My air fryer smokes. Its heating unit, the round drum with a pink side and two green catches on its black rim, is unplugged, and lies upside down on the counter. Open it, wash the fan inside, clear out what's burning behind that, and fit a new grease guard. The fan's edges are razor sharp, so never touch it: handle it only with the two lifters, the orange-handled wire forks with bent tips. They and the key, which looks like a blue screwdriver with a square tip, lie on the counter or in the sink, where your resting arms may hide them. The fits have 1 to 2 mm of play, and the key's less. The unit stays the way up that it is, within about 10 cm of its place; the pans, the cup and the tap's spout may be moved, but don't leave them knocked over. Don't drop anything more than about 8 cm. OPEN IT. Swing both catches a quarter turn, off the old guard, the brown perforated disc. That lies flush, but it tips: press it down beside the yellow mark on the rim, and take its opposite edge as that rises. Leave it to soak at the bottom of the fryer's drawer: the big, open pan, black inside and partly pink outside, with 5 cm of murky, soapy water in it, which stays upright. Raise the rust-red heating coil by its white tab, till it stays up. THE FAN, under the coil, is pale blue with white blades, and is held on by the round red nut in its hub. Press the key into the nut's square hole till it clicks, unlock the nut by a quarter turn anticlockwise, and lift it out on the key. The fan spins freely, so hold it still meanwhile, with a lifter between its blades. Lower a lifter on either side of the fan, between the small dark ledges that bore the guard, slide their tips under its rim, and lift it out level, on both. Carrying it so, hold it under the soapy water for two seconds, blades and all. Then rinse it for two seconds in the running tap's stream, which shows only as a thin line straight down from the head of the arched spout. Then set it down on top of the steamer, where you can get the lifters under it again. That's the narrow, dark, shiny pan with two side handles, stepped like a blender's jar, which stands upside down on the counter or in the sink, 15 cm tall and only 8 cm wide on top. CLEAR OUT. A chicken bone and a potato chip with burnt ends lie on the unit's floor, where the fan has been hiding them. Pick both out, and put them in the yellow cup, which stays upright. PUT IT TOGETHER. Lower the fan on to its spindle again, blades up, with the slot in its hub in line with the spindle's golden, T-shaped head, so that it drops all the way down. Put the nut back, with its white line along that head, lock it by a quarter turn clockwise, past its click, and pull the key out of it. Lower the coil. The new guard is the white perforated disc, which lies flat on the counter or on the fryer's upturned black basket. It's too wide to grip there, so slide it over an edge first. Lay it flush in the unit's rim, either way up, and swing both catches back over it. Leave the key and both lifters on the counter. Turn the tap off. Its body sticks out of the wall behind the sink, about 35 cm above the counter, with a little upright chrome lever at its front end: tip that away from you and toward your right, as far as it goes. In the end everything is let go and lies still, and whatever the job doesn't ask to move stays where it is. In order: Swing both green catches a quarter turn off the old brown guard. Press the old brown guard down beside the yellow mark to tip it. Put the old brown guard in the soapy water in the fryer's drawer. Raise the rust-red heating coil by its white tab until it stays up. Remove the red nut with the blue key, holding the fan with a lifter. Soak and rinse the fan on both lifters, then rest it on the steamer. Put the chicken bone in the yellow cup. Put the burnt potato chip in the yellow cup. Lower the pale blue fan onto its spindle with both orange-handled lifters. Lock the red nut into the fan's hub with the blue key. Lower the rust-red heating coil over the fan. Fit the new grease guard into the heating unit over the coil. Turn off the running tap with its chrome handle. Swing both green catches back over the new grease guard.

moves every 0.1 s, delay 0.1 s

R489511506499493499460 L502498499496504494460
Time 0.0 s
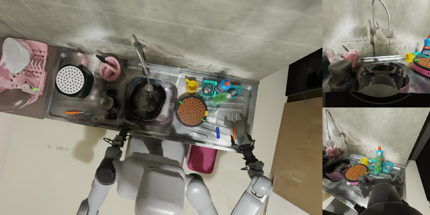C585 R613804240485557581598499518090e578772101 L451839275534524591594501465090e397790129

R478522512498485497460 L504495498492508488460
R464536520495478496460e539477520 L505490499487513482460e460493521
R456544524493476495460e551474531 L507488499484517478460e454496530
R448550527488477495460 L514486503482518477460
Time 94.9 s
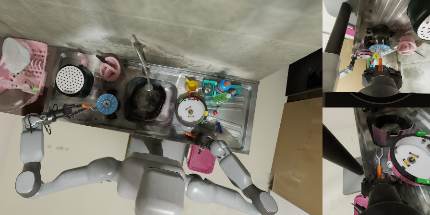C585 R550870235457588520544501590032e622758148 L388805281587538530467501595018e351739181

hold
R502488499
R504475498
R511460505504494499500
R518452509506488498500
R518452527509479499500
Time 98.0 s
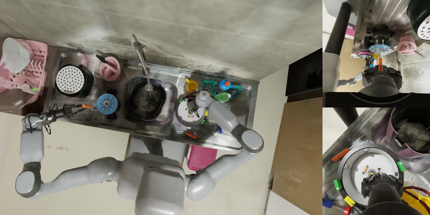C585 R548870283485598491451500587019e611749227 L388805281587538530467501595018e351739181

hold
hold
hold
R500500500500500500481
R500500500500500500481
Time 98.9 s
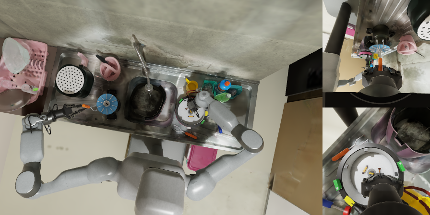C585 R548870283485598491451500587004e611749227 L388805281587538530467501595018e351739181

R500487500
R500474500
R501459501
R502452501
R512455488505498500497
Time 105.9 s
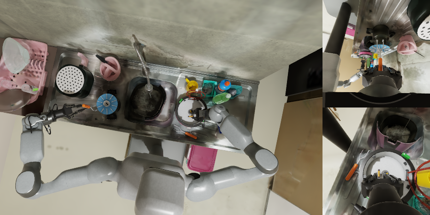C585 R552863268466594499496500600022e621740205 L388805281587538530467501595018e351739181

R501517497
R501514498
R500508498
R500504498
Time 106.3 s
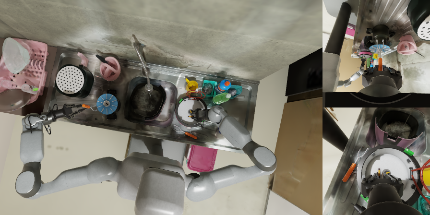C585 R553869268466594499498501600022e621743206 L388805281587538530467501595018e351739181

hold
hold
hold
R500500500500500500478
R500500500500500500478
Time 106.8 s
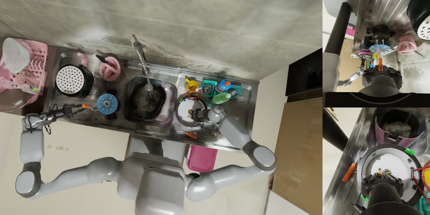C585 R553869268466594499498501600018e621743207 L388805281587538530467501595018e351739181

R500500500500500500487
R500500500500500500494
R500500500500500500494
R500500500500500500494
R500486500
R500472500
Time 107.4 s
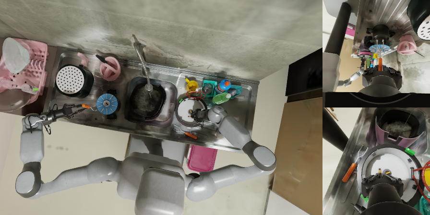C585 R553869267466594498498501600007e621742206 L388805281587538530467501595018e351739181

R500457503
R500449504502500500494
R507444517509494499494
R514441529515489498494
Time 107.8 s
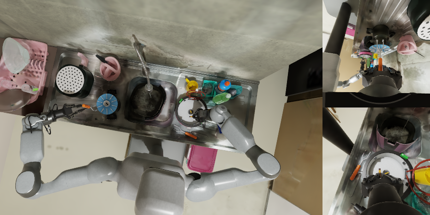C585 R553854267467594498496500600007e622738200 L388805281587538530467501595018e351739181

R517441540514490497494
R514442544511493496494
R513445551508495494494
R511446552506495493494
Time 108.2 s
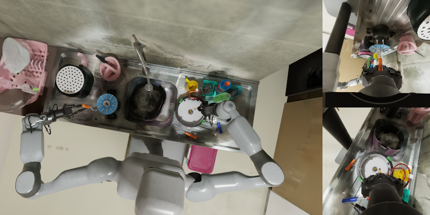C585 R559832281470595509483486598007e621732196 L388805281587538530467501595018e351739181

R508451557504495493494e480476537
R506456560503495493494e474477543
R500481562499495492494
R496503562495496491494
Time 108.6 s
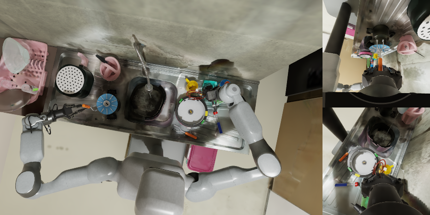C585 R564815303479597511475483595007e613724211 L388805281587538530467501595018e351739181

R489536546490496492494
R484556532489497494494
R482570516488498496494
R483572510488498497494e457535550
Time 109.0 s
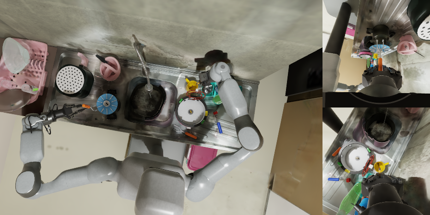C585 R560828320487599499470497595008e597726236 L388805281587538530467501595018e351739181

R487563503491499498494e466531536
R491555499494499498494
R493545496497500499494
R495541495
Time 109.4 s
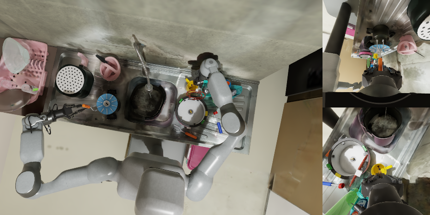C585 R556851322489599489469507595008e586737249 L388805281587538530467501595018e351739181

R496535494
R498530495
R499518496
R500507498
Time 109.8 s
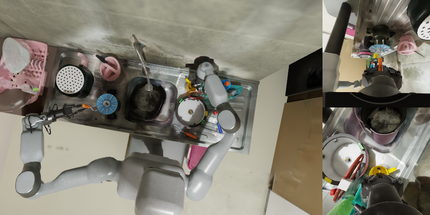C585 R554863321489599488469508595008e584744251 L388805281587538530467501595018e351739181

hold
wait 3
R500499500500500500515
R500499500500500500515
R500500500500500500513
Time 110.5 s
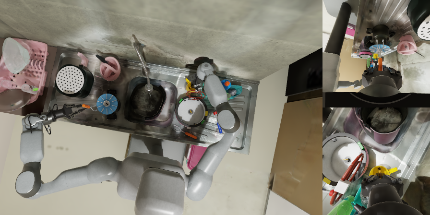C585 R554864320489599488469508595013e584745252 L388805281587538530467501595018e351739181

hold
hold
hold
hold
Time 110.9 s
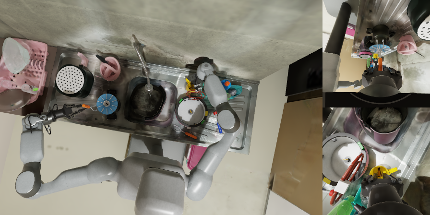C585 R554864320489599488469508595022e584744251 L388805281587538530467501595018e351739181

R501486502
R503473503
R506454508502501501500
R510444510502503501500
R517437513505508502500
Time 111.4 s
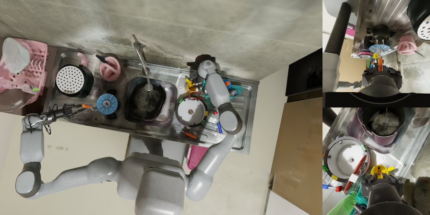C585 R556853321489599488469508595022e586739249 L388805281587538530467501595018e351739181

R522435515508512503500
R526435504510514506500
R526436495510515509500e540466450
R522450471510516514500e554477431
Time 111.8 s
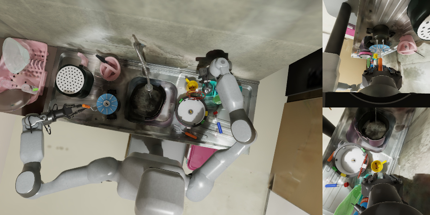C585 R563829324483598500485497599022e596728237 L388805281587538530467501595018e351739181

R520464452509516517500
R512487434506512519500
R506500432505510518500
R500511430503509517500
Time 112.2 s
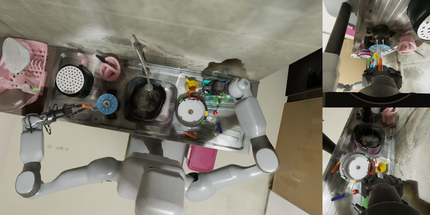C585 R568817306464592516506485599022e615726207 L388805281587538530467501595018e351739181

R497515432502508516500
R494520434501507515500
R492522436500507514500
R490525437499507512500
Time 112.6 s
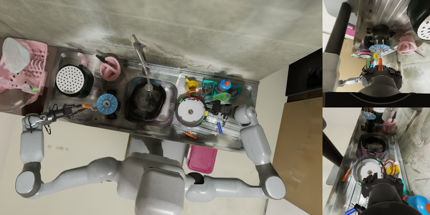C585 R567824280449583522518485597022e625745175 L388805281587538530467501595018e351739181

R489526439499507511500
R487528441498507510500
R487530443497508508500e470546433
R485535443494508503500e469526441
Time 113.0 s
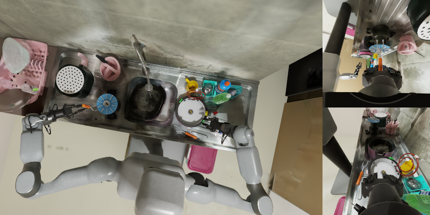C585 R563835257442577525528490596022e620769147 L388805281587538530467501595018e351739181

R486540442492509499500
R484542450491510495500
R484542456490510492500
R484536473494505495500
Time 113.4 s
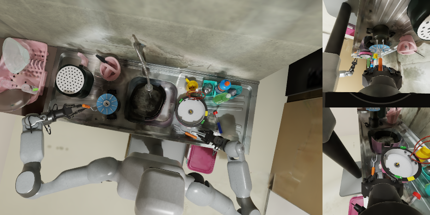C585 R559852238450583524541498591022e610776129 L388805281587538530467501595018e351739181

R486530487497501499500
R494517495e506493505
R498506498e504494504
hold
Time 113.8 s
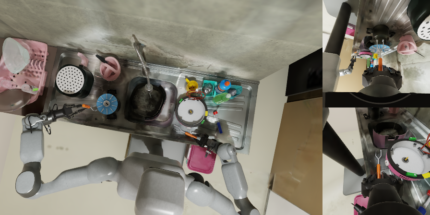C585 R556861233453585522543500590022e609774128 L388805281587538530467501595018e351739181

hold
hold
hold
R494509500500500500512
R488517501500500500512
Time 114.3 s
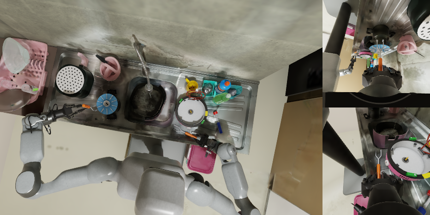C585 R555862233453585522543500590023e610773129 L388805281587538530467501595018e351739181

R486519501500500500509
R489517502
R491514503
R493513503
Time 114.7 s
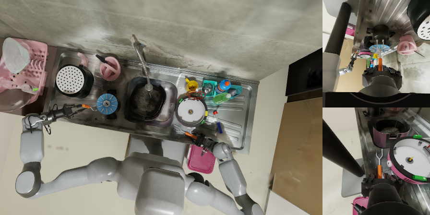C585 R551869234453585523544500590034e612773133 L388805281587538530467501595018e351739181

R496507502
R499502501e504496507
Re503496504
hold
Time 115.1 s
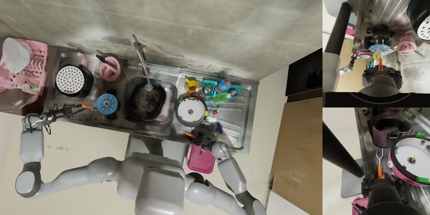C585 R549871234453585523544500590034e614773136 L388805281587538530467501595018e351739181

hold
hold
hold
R500500500500500500466
R500500500500500500466
